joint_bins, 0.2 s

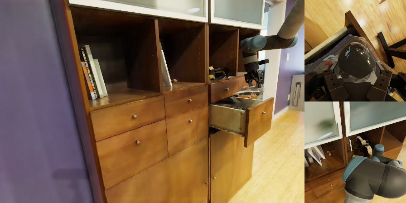R joints -219 -39 79 -122 -99 76, 603 -365 -56, -20 -4 -98, -90 41 16, 67. Camera 3 605 131, 90 -38 -23, -41 -91 -9

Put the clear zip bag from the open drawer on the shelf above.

129 118 137 124 132 129 81
